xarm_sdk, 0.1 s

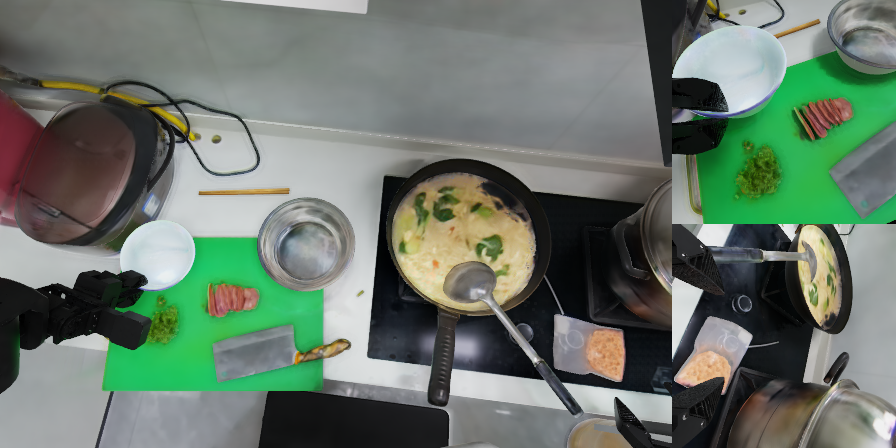R 264 -446 189, 74 31 -59, 37 -93 -2, 92. L 343 487 140, 38 -10 -92, -89 24 -39, 5. Camera 204 78 1021, 34 4 -94, 12 -99 0
right.set_servo_cartesian([264.3, -445.6, 189.3, -178.3, -53.8, 20.5])
right.set_gripper_position(850)
left.set_servo_cartesian([343.1, 486.8, 139.9, -156.9, -0.2, -104.9])
left.set_gripper_position(49)

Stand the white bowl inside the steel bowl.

left.set_servo_cartesian([347.0, 484.2, 163.9, -156.2, 0.1, -105.2])
left.set_gripper_position(0)
